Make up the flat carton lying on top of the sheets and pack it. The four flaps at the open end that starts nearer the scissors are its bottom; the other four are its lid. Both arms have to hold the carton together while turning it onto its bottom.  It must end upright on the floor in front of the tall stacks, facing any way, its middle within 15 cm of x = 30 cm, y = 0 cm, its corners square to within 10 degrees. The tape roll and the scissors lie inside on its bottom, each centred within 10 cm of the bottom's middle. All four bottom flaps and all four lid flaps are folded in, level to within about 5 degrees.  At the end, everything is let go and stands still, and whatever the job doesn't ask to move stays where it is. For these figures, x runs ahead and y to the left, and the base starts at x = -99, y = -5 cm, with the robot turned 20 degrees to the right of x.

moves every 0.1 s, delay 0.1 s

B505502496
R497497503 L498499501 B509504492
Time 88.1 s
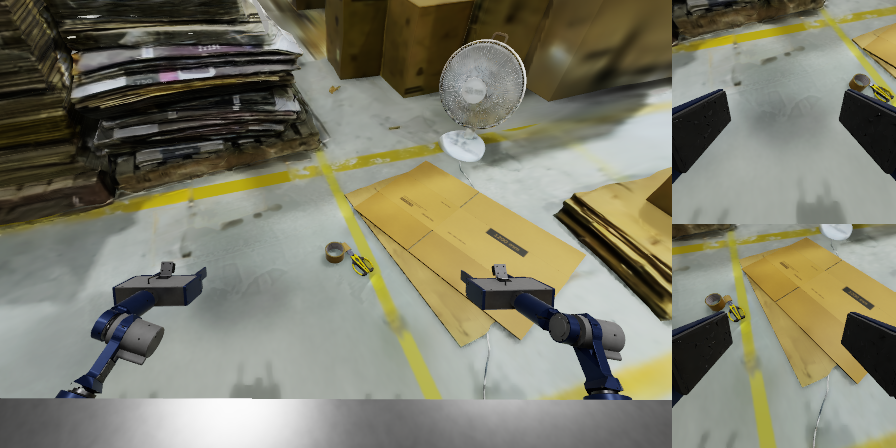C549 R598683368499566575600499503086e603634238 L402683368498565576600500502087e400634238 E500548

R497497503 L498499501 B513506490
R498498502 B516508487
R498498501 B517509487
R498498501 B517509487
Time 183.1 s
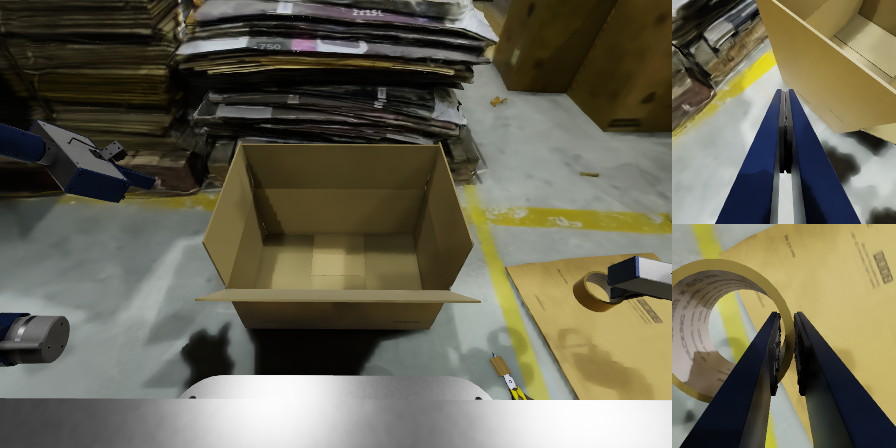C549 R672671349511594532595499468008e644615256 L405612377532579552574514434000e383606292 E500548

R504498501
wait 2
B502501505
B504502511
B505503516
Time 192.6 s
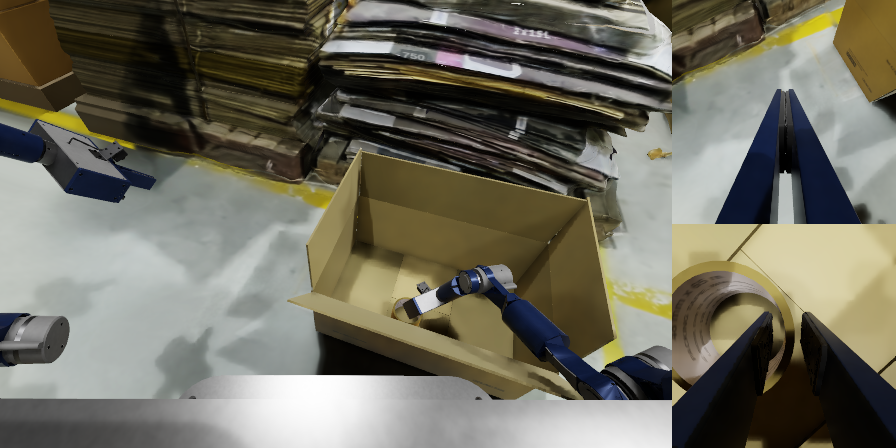C549 R563723363488595529592499540025e599621281 L405612377532579552574514434000e383606292 E500548

R500501500
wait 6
R500486500
R499473500
R495464502500501500520
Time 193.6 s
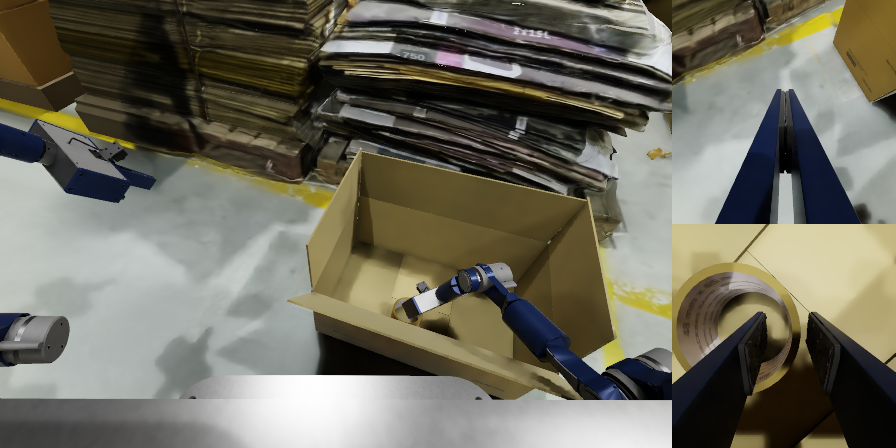C549 R562719363488595528592500540029e599621280 L405612377532579552574514434000e383606292 E500548

R491460502500503500520
R474459506502509500506
R459460510503515500500
R453461510503516501500
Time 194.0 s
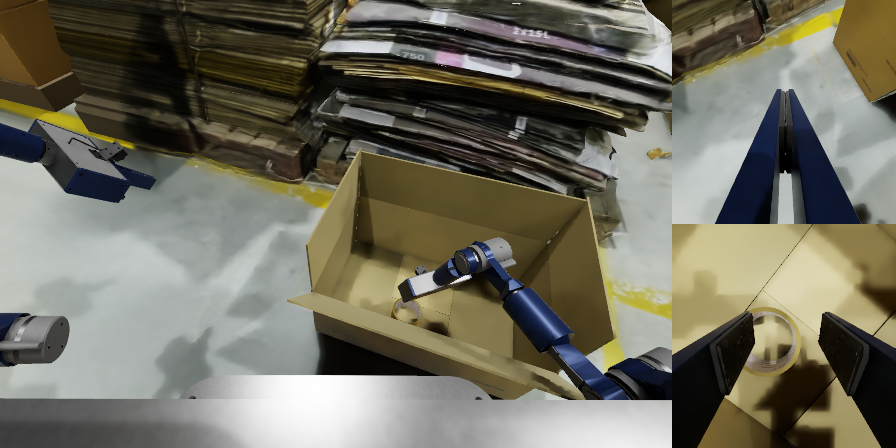C549 R556703365492595531596499529049e598621280 L405612377532579552574514434000e383606292 E500548

R451458512503516501500
R473454507502513501500
R494449504502510500500
R506443503502511499500
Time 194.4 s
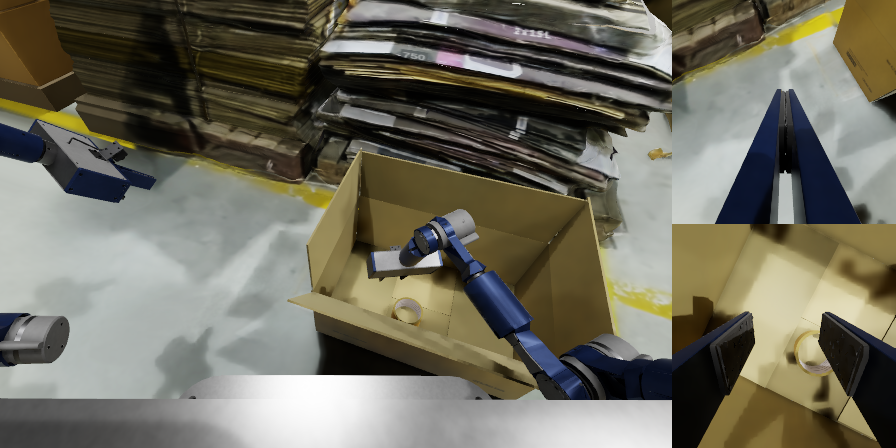C549 R541682369499593536600499506049e583618284 L405612377532579552574514434000e383606293 E500548

R505437503502511500500
R519441502501509501500
R533448500501506500500
R539450499501504500500
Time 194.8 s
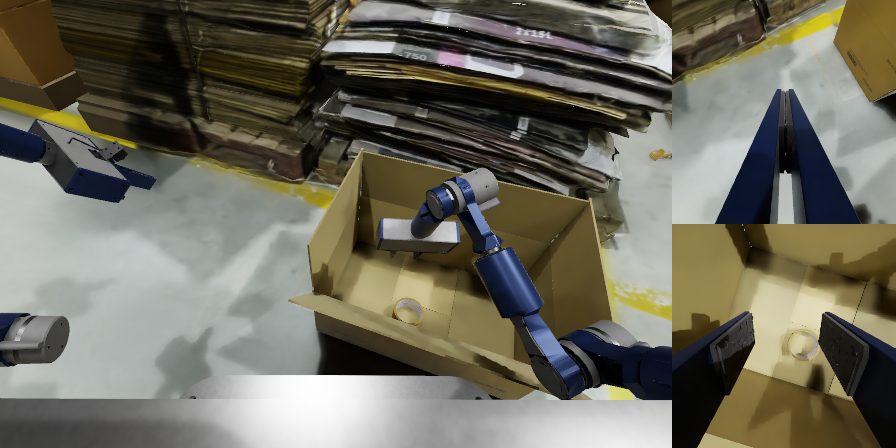C549 R548657369504593537600499492049e584614289 L405612377532579552574514434000e383606292 E500548

R540449499500505500500
R545453500500504500500
R548457500500502500500
R553459500500502500500
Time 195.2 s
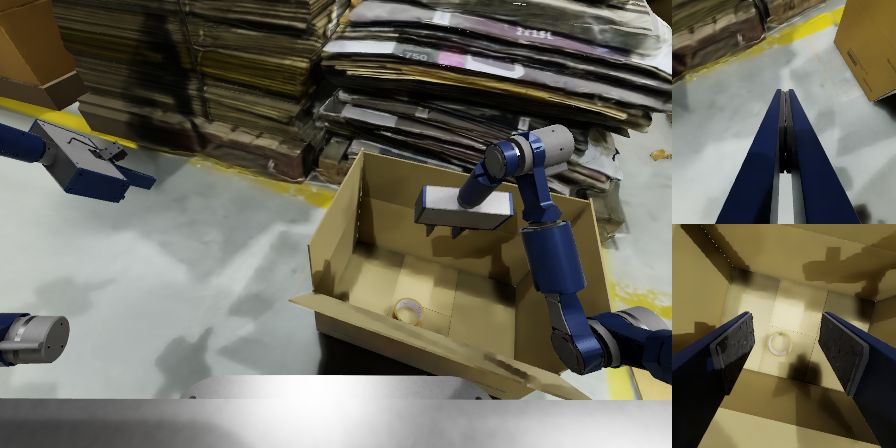C549 R567636369505593536599500487049e593609295 L405612377532579552574514434000e383606292 E500548

R553462499500502500500
R555464500
R555466501500502500500
R559469502
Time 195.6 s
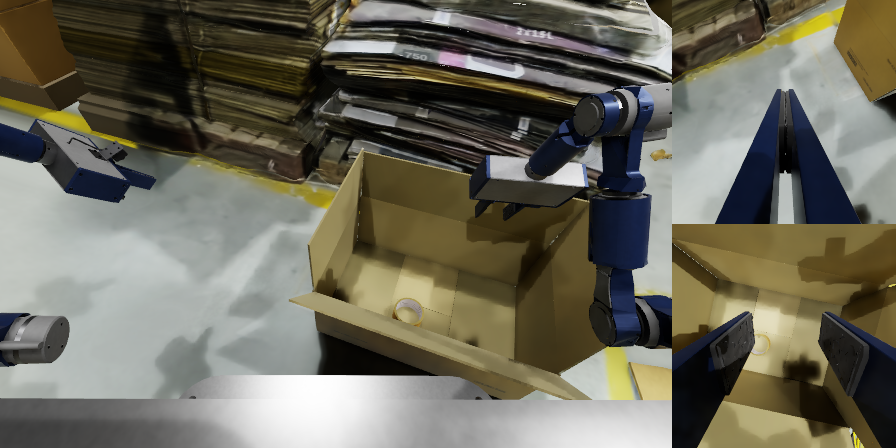C549 R587623369506593536599500485049e604603299 L405612377532579552574514434000e383606292 E500548

R560474502499500500500
R562475502
R562476502
R563484503
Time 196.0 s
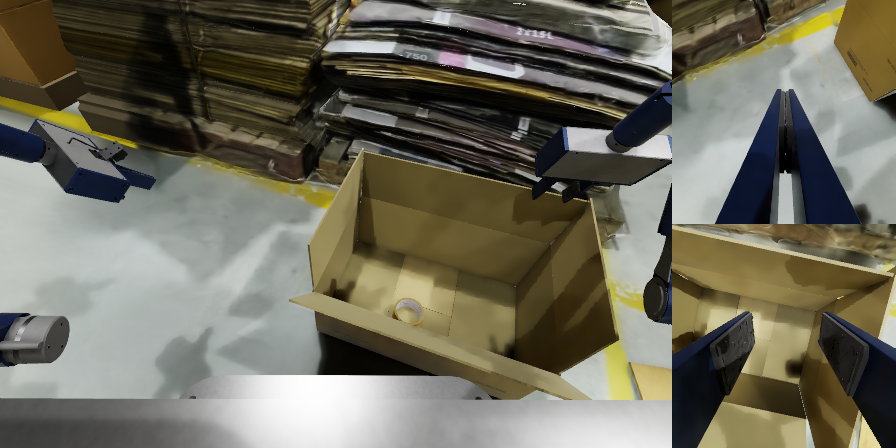C549 R613611370506593536599500485049e619595301 L405612377532579552574514434000e383606292 E500548

R566490504
R566494504499500500500
R563496503
R564505503
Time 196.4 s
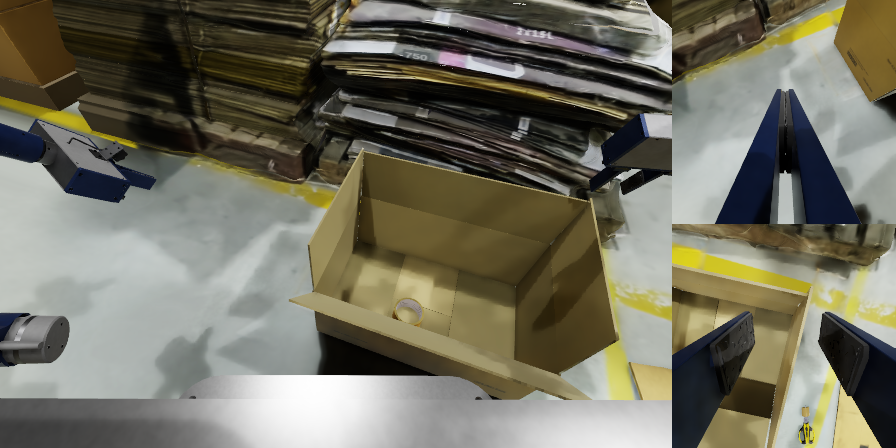C549 R643607372505594534599500486049e634588298 L405612377532579552574514434000e383606292 E500548

R563515503
R558527500
R553535498
R544543495
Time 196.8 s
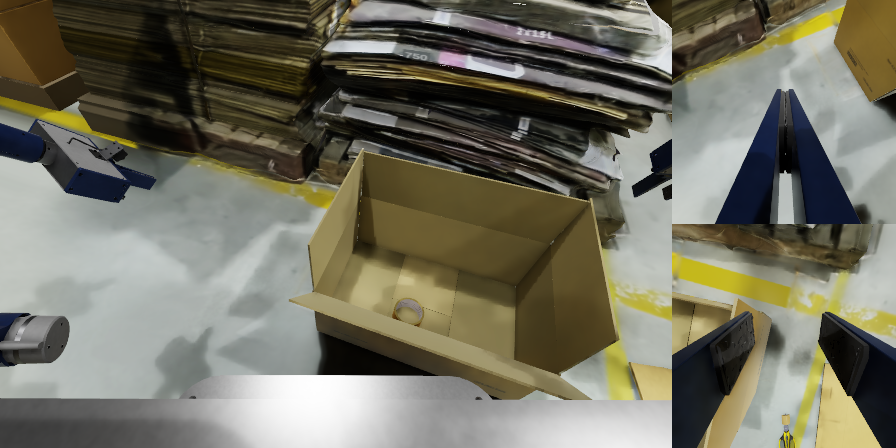C549 R666615373505594535599500486049e643586293 L405612377532579552574514434000e383606292 E500548

R537546493499501500500
R524552485
R513557478
R504558471
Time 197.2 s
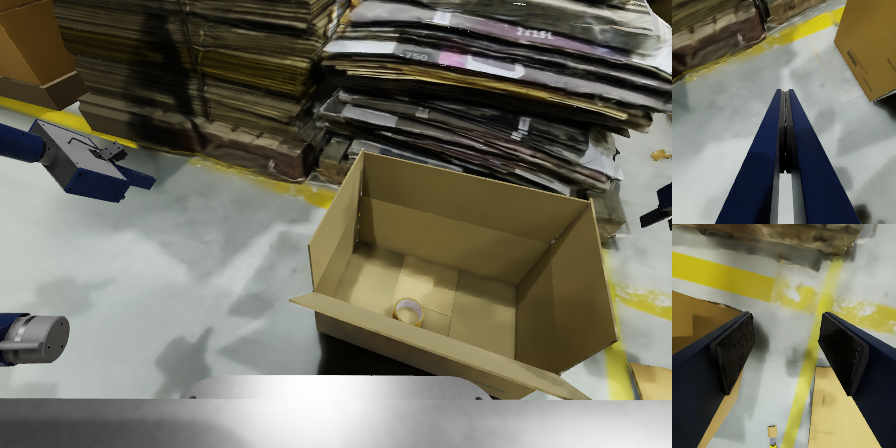C549 R680639367505594534599500484049e646596282 L405612377532579552574514434000e383606292 E500548

R500558467
R494555462499501500500
R489552458
R486549455
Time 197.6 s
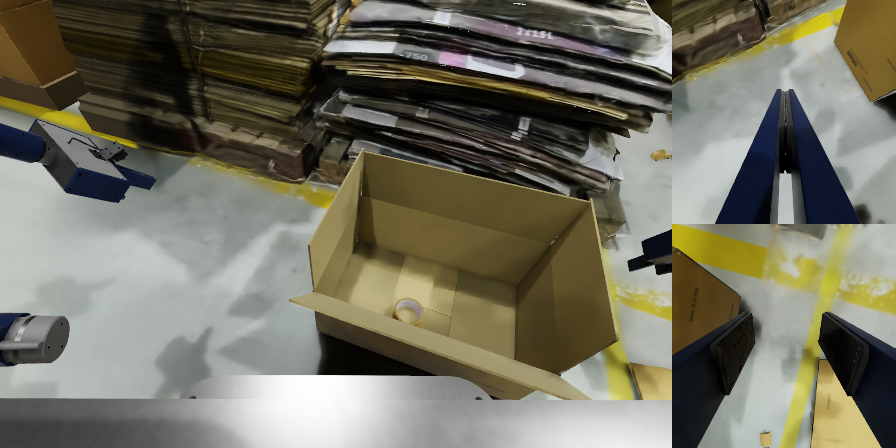C549 R678661351506594533599499484049e642612265 L405612377532579552574514434000e383606292 E500548

R485547453
R483540448
R481534444499499501500
R481533443
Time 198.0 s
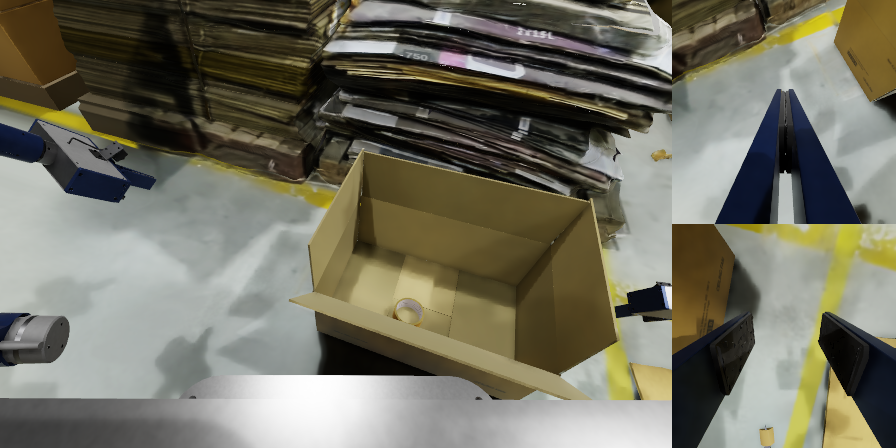C549 R671678330506594533599500484049e634624244 L405612377532579552574514434000e383606292 E500548

R481532445
R480531442498500500500
R480529442
R482521440499499500500
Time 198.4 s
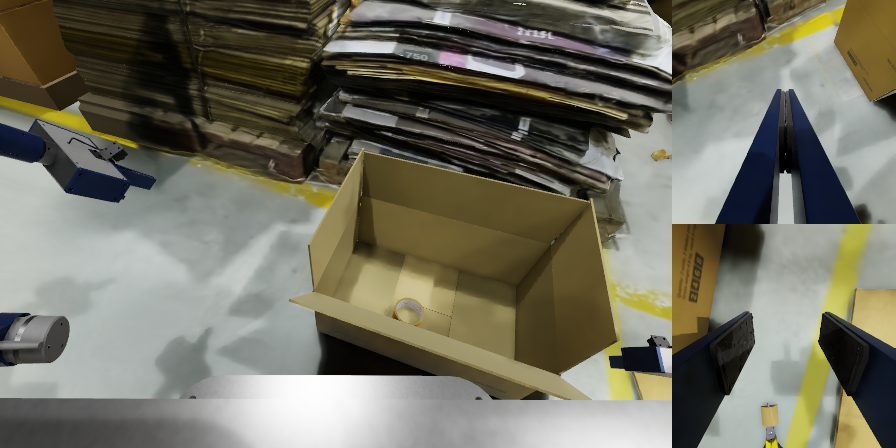C549 R664689309505595532599499485049e625628224 L405612377532579552574514434000e383606292 E500548

R482515437499498500500e479488439
R483513435499498500500e481482438
R483512435498498501500
R483512435
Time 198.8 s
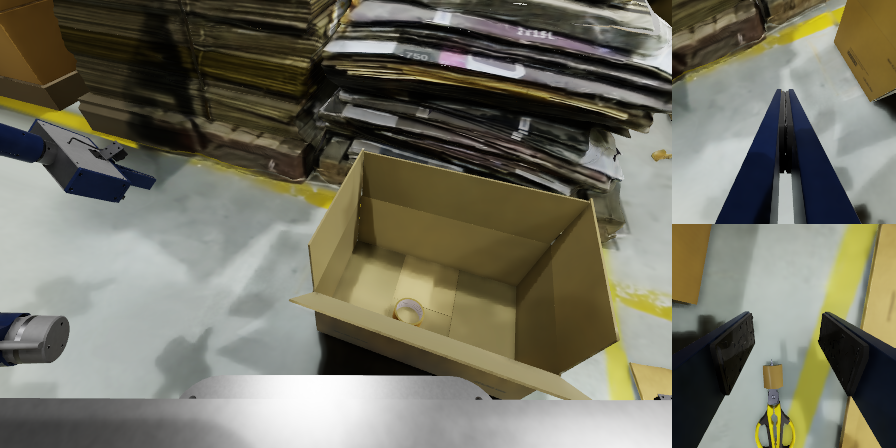C549 R657695283504595531599499488049e614623199 L405612377532579552574514434000e383606292 E500548

R483512436499499500500
R483512437499499500500e473468454
R483511439498499500500e475467461
R487508452
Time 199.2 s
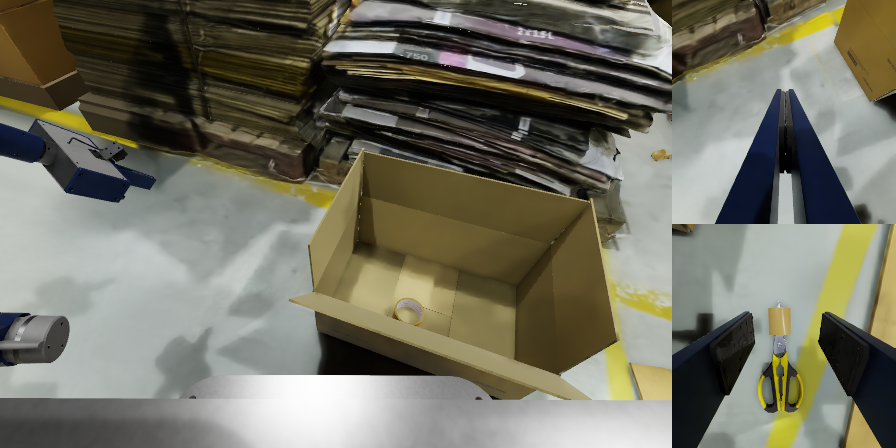C549 R650700257504595530600499491049e602613181 L405612377532579552574514434000e383606292 E500548

R490506465499500501500
R495504482
R499501496e494501501
Re496503502
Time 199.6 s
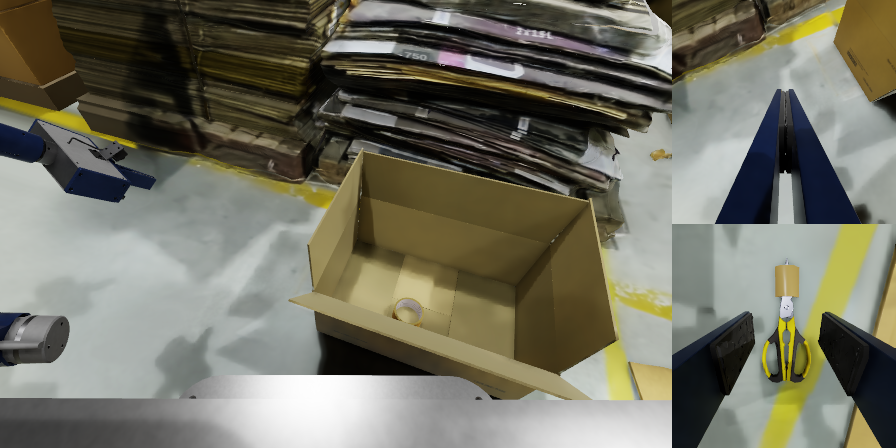C549 R646702245503596529600500492049e596606174 L405612377532579552574514434000e383606292 E500548

hold
hold
hold
R500512502
R501523504500499500500
